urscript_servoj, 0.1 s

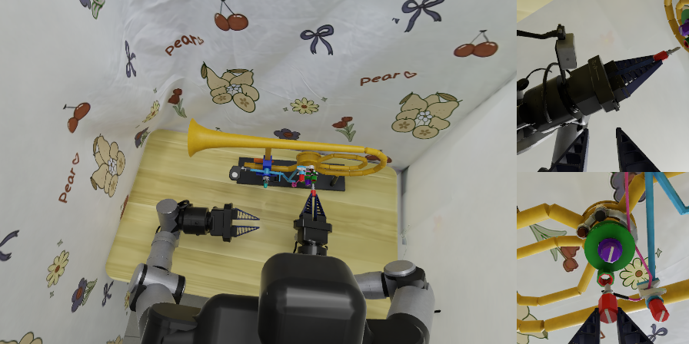R joints -47 -33 96 -99 57 97 -137, 440 -102 204, 100 0 0, 0 96 29, 15. L joints -30 25 -7 -43 120 94 53, 350 70 167, 5 -100 0, 89 4 45, 24. Camera 20 56 1292, 41 2 -91, 7 -100 1
servoj([-0.8214, -0.5811, 1.6742, -1.7305, 0.9947, 1.6927, -2.3877]) # right
rq_move(218) # right
servoj([-0.5271, 0.4392, -0.1258, -0.7539, 2.1000, 1.6437, 0.9207]) # left
rq_move(195) # left

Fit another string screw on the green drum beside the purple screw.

servoj([-0.8321, -0.5860, 1.6572, -1.7424, 0.9639, 1.6830, -2.4007]) # right
rq_move(255) # right
rq_move(194) # left
